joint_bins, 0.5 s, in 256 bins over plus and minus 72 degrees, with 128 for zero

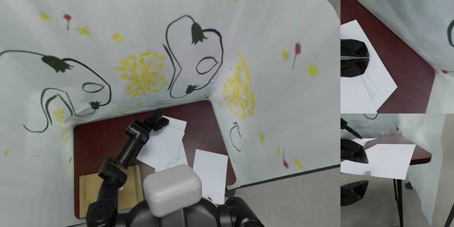R joints 57 -30 43 -110 -122 -49 42, 63 -214 9, 86 -9 -51, -50 5 -86, 37. L joints -42 11 -46 -57 13 33 -29, 590 -10 15, 40 -57 -72, -82 -57 0, 0. Camera 70 -3 1301, 41 -2 -91, -8 -100 -1

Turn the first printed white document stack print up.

126 128 128 127 128 128 126 0 127 131 122 128 136 126 132 0
